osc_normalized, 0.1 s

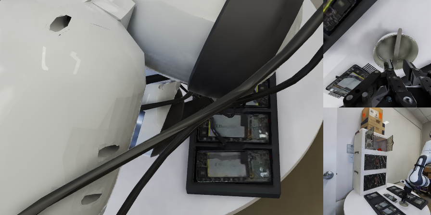R 474 -33 50, 20 23 -95, -75 67 1, 26. Camera 0 -207 864, 53 14 -83, 8 -99 -12

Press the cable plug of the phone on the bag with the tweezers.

[0.002, -0.002, -0.018, 0.000, 0.000, 0.000, 0.41]
